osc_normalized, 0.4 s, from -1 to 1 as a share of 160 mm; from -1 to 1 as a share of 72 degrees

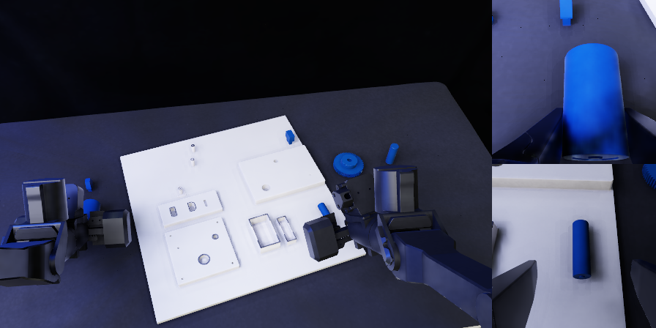R 312 -232 66, 71 16 -68, 23 -97 0, 53. L 393 223 28, 72 -6 -69, -7 -100 0, 30. Camera -109 -10 734, 65 -8 -76, -14 -99 -1

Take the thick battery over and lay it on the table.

[0.001, -0.004, -0.002, -0.002, 0.003, 0.000, -0.23, 0.000, -0.005, -0.034, 0.000, 0.000, 0.000, 0.41]
